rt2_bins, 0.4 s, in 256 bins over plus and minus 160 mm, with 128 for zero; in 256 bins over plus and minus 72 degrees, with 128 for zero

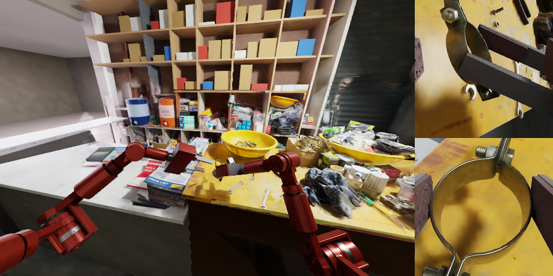R 638 -58 76, 66 49 -57, 44 -87 -23, 50. L 631 7 117, 32 -84 -43, -30 -52 80, 66. Base. Camera 97 -1 458, 94 0 -35, 0 -100 0

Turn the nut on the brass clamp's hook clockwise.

0 149 137 107 108 123 111 229 116 162 147 128 128 128 75 128 128 128
